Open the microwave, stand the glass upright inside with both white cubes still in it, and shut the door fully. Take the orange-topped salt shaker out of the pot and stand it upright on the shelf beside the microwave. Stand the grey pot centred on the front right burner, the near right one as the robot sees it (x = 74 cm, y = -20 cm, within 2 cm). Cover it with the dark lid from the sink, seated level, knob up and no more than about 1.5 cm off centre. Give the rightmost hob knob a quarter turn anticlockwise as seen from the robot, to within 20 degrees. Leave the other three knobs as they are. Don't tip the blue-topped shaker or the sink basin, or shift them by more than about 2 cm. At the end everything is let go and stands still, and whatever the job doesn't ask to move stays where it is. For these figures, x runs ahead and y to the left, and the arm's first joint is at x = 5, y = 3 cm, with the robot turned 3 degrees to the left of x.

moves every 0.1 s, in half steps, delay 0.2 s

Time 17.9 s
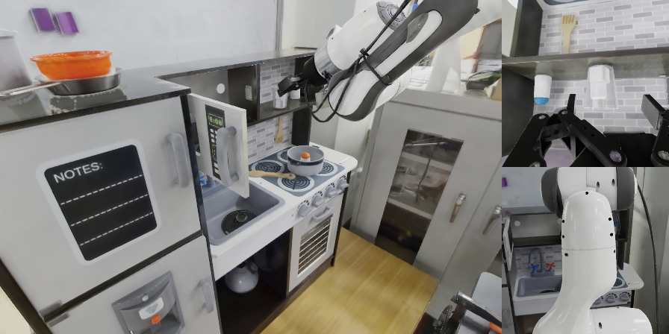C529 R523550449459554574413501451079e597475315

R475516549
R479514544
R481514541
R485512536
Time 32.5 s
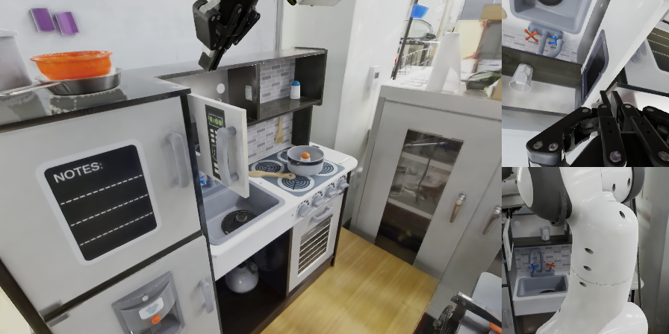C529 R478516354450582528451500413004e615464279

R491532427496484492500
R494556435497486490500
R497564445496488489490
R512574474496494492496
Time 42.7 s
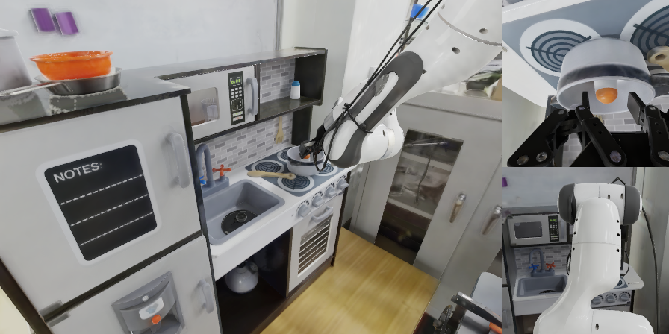C529 R541601445471574560410500457050e595488332

R488516526506500502500
R489516524506500502500
R489514521506500502500
R489510521506500502500
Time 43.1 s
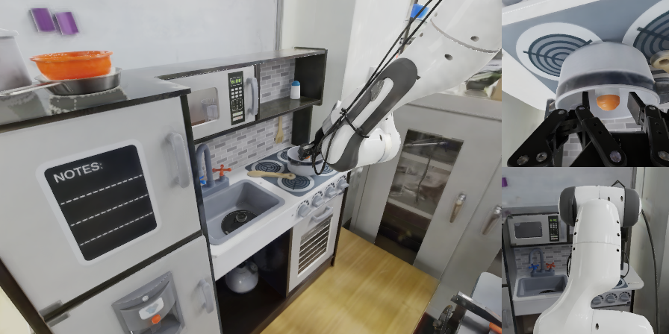C529 R541604447471574560410500457050e594490334

R490506520506500502500
R491504518506500502500
R491502518506500502500
R491502515506500502500
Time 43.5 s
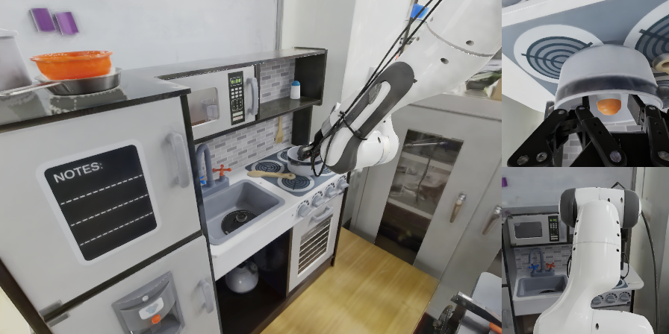C529 R541605447471574561410500457050e594491335

R492502514
R493504510
R495502506
hold
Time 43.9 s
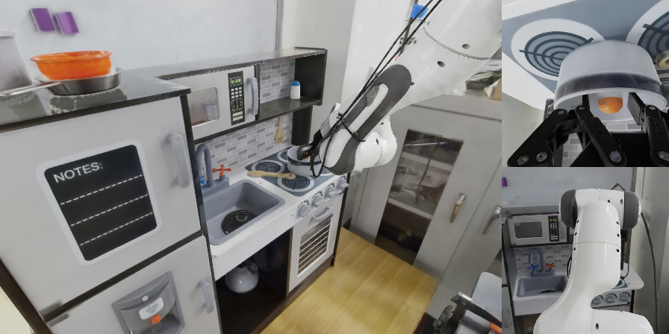C529 R540605449470573562410500457050e593492336

hold
R500496497
R501498496
R501498496
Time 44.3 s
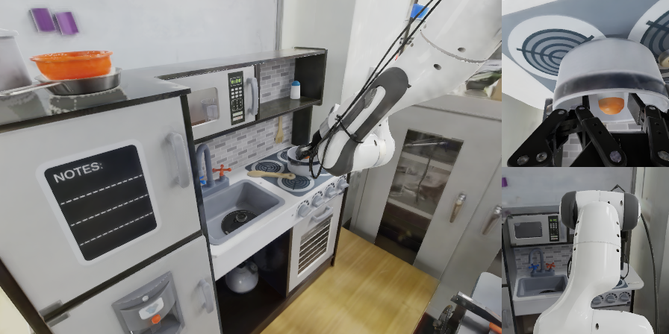C529 R539605450470572563410500457050e593493336

R501498496
R502498497
R502498497
R502498497
R502498497
R502498497
R504498498
R504498498
R502498497
R502498497
R501498496
R501500496
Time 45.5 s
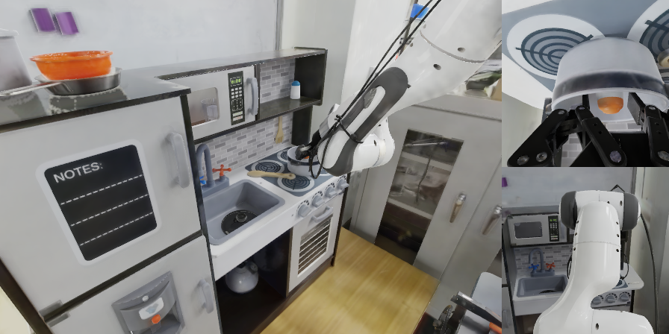C529 R539605450470572563410500457050e593493336

R504500495
R504502495500500500460
R502502497500500500460
R501500498500500500460
R500500500500500500462
R500500500500500500469
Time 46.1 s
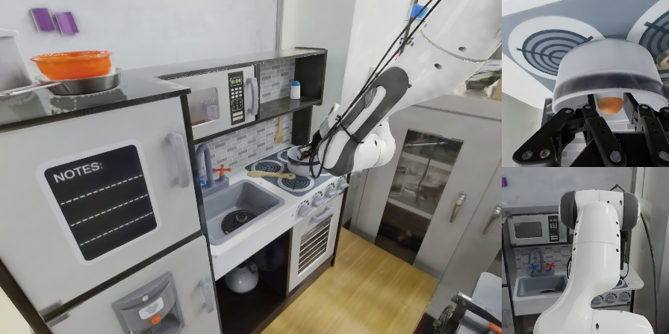C529 R539605449470572562410500457031e593492336

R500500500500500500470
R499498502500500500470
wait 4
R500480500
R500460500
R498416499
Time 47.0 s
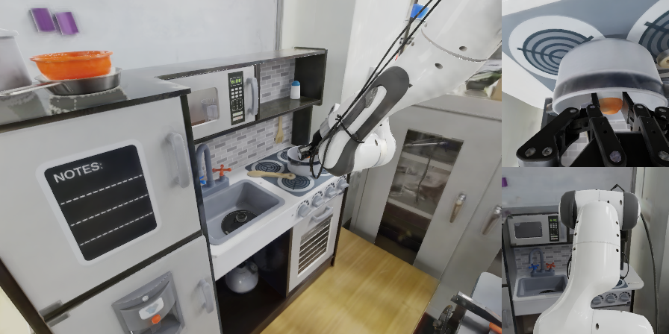C529 R539604449470572563410500457030e593491335

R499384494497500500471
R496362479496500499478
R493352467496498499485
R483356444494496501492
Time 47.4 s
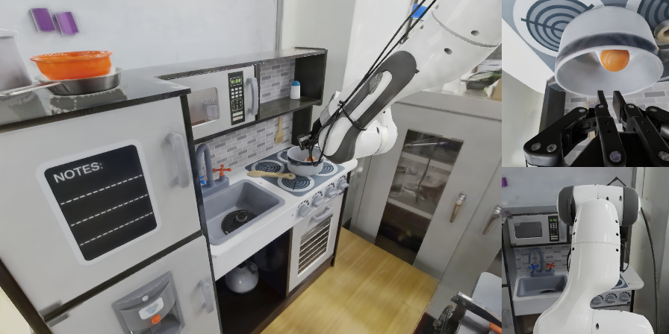C529 R538587451470570564410501456005e595485328

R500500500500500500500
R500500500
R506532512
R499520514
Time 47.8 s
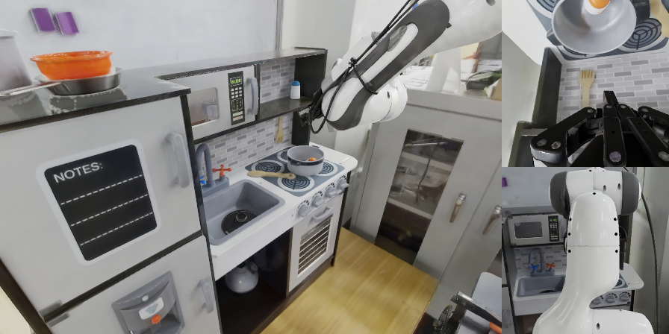C529 R537576447469571564411501455000e598478321

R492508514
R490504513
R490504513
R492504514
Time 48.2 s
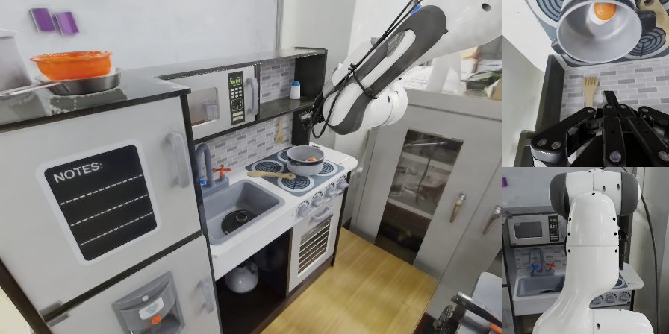C529 R538577448470571563411502455000e597479322

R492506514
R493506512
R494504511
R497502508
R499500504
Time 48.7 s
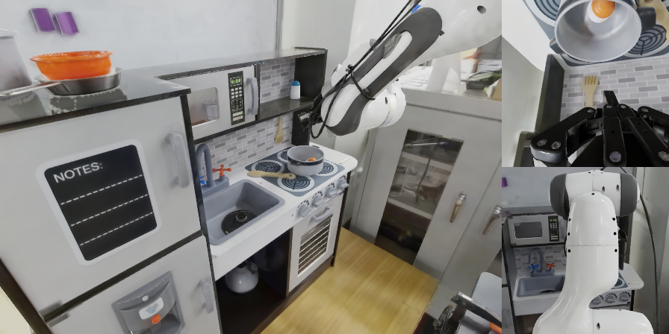C529 R537578449470570564410501456000e596480322

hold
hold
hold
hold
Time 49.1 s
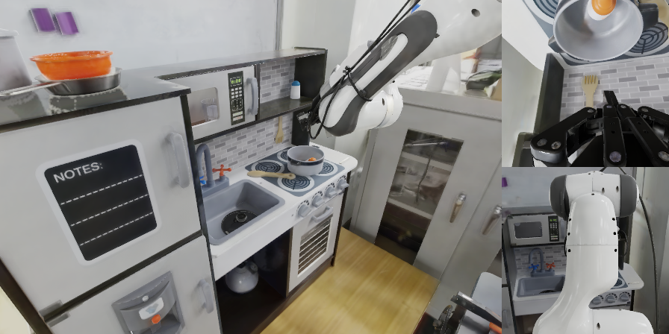C529 R537578450470570564410501456000e596480323

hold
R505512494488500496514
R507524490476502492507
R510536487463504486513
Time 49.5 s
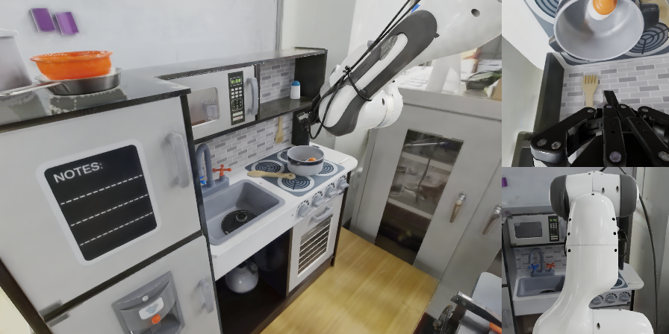C529 R537579449470570564410501456002e596480323

R511538489457504484500
R510538487453506482516
R507542488453508482511
R507546490453510482515
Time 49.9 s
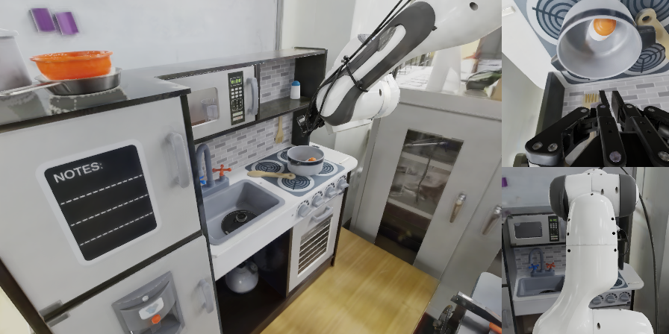C529 R539584447476583550410500456015e595481323

R508550493453512482510
R511552496452512481515
R512552497453512479509
R512546501459512481512
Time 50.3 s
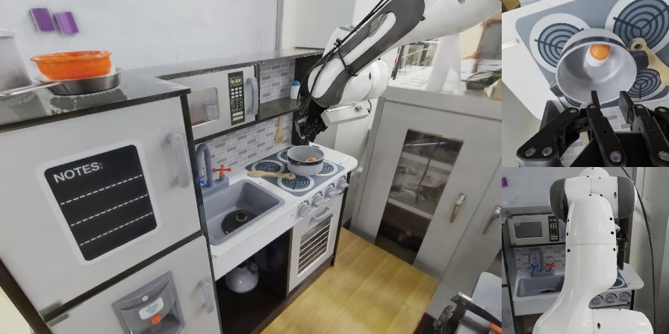C529 R540591443486596526409498458035e593484327

R511540506465512483505
R510528507477512487500
R510518510486510492500
R511508509492510494500
